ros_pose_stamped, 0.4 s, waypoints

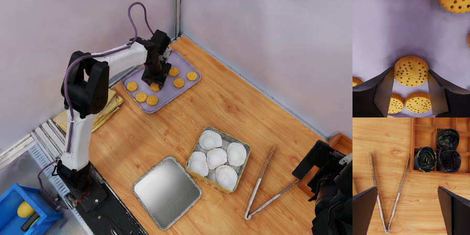R 468 -196 274, 82 -7 -57, 5 -98 19, 86. L 458 425 20, 26 13 -96, 41 -91 -1, 48. Camera 156 2 764, 31 30 -90, 71 -71 0
right_pose: {position: {x: 0.4683, y: -0.1964, z: 0.2737}, orientation: {x: 0.883, y: 0.066, z: 0.459, w: 0.073}}
right_gripper: {position: 0.0862}
left_pose: {position: {x: 0.4583, y: 0.4247, z: 0.0198}, orientation: {x: -0.967, y: -0.209, z: -0.142, w: 0.034}}
left_gripper: {position: 0.0479}

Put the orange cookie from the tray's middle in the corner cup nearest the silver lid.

right_pose: {position: {x: 0.4683, y: -0.1964, z: 0.2738}, orientation: {x: 0.883, y: 0.066, z: 0.459, w: 0.073}}
left_pose: {position: {x: 0.4490, y: 0.4154, z: 0.0951}, orientation: {x: -0.967, y: -0.209, z: -0.143, w: 0.035}}
left_gripper: {position: 0.0369}
